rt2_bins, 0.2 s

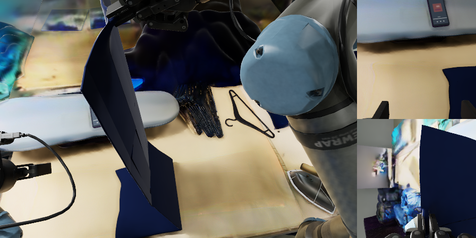R 398 62 832, 16 87 -47, 0 -48 -88, 9. L 379 378 430, 48 -2 -88, -2 -100 1, 87. Camera 77 26 1013, 57 -9 -82, -16 -99 0

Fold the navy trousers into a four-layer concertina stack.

0 129 128 128 128 128 128 255 128 128 128 128 128 128 0
